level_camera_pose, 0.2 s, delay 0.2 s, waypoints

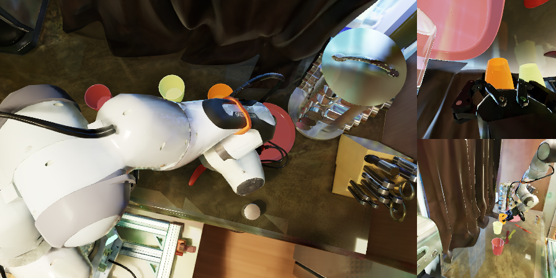R 35 968 321, -18 57 80, -98 0 -22, 68. Camera 1024, 0 98 20, 100 0 0
R509742330482557580402500478068

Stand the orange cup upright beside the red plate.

R509745330482559578402500478088
